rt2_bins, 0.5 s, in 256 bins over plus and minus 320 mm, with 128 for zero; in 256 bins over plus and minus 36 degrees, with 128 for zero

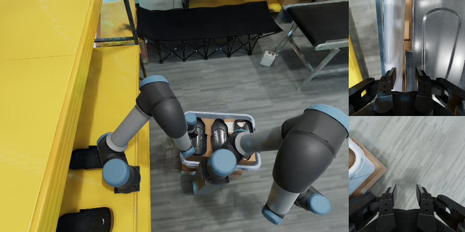R -167 -645 -28, 15 -21 -97, -82 -57 0, 34. L 283 -140 -158, -3 0 -100, -14 -99 0, 34. Camera -180 -26 1044, 48 -2 -88, -9 -100 -2

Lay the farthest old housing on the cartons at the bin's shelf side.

0 128 128 128 128 128 128 152 140 128 165 128 128 128 153
